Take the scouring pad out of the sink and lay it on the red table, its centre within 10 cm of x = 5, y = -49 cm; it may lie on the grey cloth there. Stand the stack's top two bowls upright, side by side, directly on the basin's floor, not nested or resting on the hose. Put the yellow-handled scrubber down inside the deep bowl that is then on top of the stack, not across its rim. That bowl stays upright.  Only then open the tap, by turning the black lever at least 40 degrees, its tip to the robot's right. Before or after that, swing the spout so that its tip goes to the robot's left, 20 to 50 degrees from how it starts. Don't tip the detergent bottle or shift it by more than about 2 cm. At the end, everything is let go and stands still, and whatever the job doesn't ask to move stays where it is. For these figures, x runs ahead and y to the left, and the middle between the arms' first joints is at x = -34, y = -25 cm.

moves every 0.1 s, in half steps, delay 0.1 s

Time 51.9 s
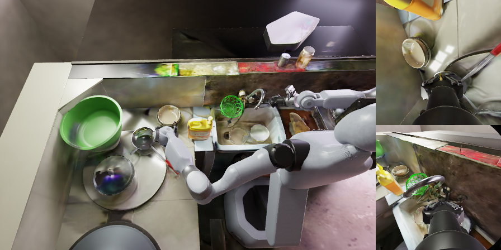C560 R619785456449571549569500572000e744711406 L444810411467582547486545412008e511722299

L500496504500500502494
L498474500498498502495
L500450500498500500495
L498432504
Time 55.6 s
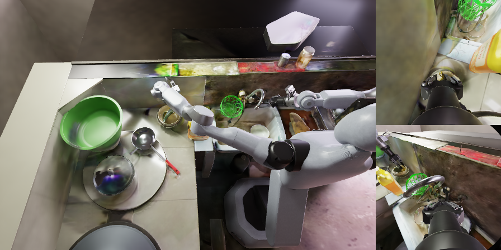C560 R619785456449571549569500572000e744711406 L478808458522595523539513409029e513709370

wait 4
L496472496
L493442491
L490422485502500500508
L494422477502500500508
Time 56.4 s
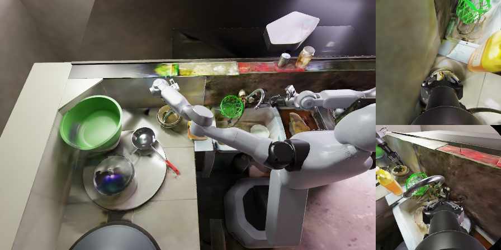C560 R619785456449571549569500572000e744711406 L477798456521595522540512409031e511706366

L504414464502500500529
L511408455500500500525
L513440473502502498517
L510478497502502498505
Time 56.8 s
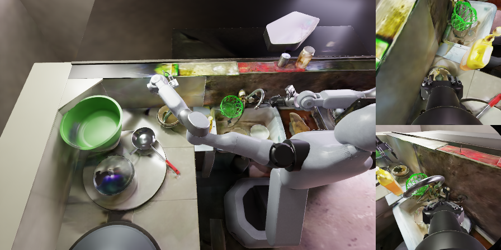C560 R619785456449571549569500572000e744711406 L477784449521595522541512409057e508701356

hold
hold
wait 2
R487518513
R475536526
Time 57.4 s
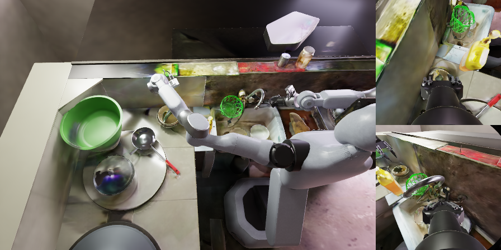C560 R617786457449570549569500572000e743711406 L478783449522595523540513409060e507701354

R485544529
R499540530
R517530526
R528524521
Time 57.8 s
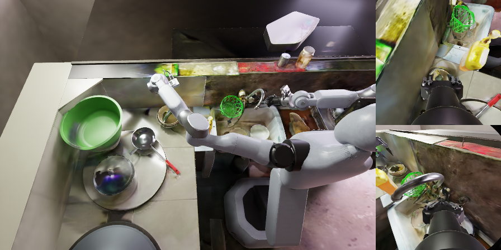C560 R615792461449571549569500572000e740714408 L478783449522595523540513409060e507701354

R534520524
R533522528
R531520531
R528518535
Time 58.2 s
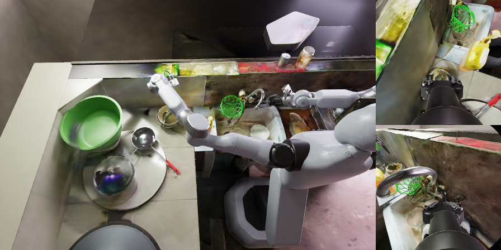C560 R620796466448571548569500573000e742715407 L478783449522595523540513409060e507701354

R524514539
R522512539
R518498504
R511484469e515484490
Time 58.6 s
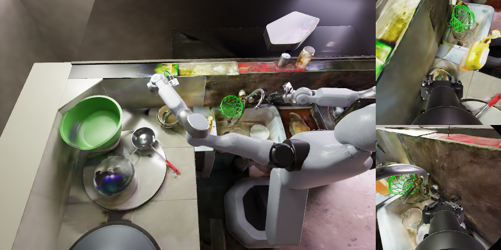C560 R625798472449571549570500572000e744714405 L478783449522595523540513409060e507701354

R512474441500498500514e528480481
R517472431500498500514
R517484454498500500512
R517486452500498500529
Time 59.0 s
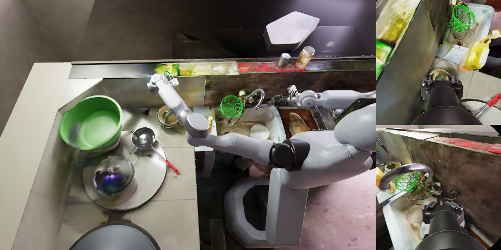C560 R627793461449571549569500572013e750711401 L478783449522595523540513409060e507701354

R532484447500500500526
R532484441500500500519
R530482441500498500530
R530482441500498500527
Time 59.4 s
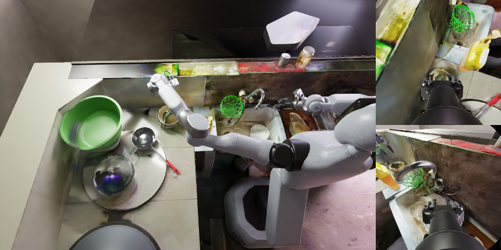C560 R634790451449571549569500572045e756710396 L478783449522595523540513409060e507701354

R532484447500500500519
R518490464500500500505
R515492471500500500526
R515490471500498500525
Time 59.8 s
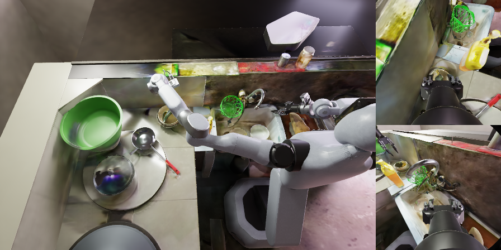C560 R638788443449571549570500572071e762709389 L478783449522595523540513409060e507701354

R517492472500498500519
R512494477500500500505
R510496481
R508494483
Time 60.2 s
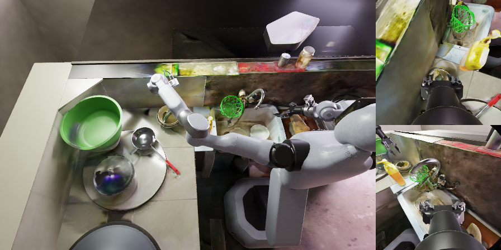C560 R641787439449571549569500572089e765708386 L478783449522595523540513409060e507701354

R508496485
R508496485
R509496487
R507496489e505486490
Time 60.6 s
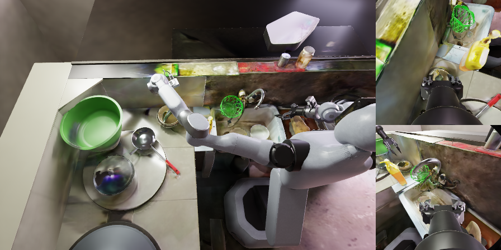C560 R642786436449571549569500572089e766708384 L478783449522595523540513409060e507701354

R505498494e502486496
hold
hold
hold
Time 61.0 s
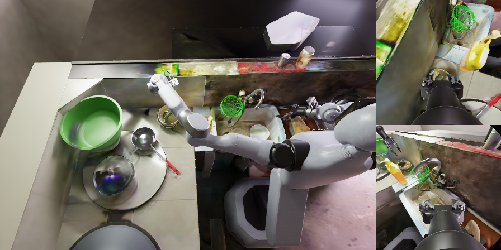C560 R643785436449571549569500572089e767706383 L478783449522595523540513409060e507701354

hold
hold
hold
hold
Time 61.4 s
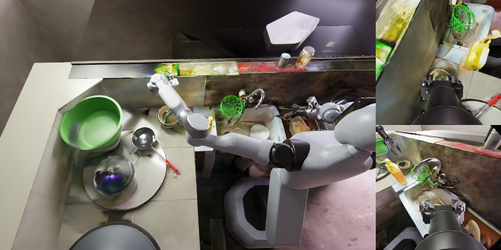C560 R643785436449571549569500572089e767706383 L478783449522595523540513409060e507701354

hold
hold
hold
hold
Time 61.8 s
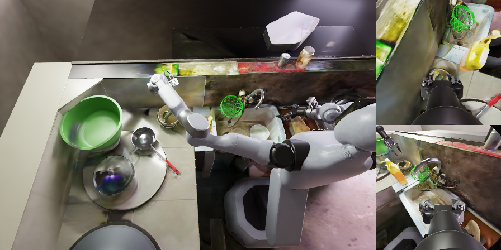C560 R643785436449571549569500572089e767706383 L478783449522595523540513409060e507701354

hold
hold
hold
hold
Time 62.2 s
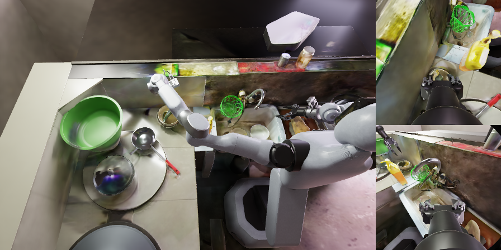C560 R643785436449571549569500572089e767706383 L478783449522595523540513409060e507701354

done
